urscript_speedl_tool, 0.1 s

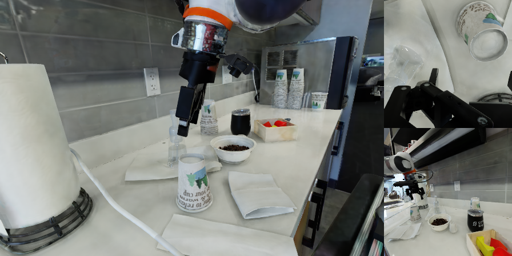R -17 130 412, -23 97 7, -24 1 -97, 88. Camera 302, -2 30 96, 100 6 0

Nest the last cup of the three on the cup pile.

speedl(in_tool([0.003, 0.009, 0.001, -0.02, -0.01, -0.04]), a=5)
rq_move(1)
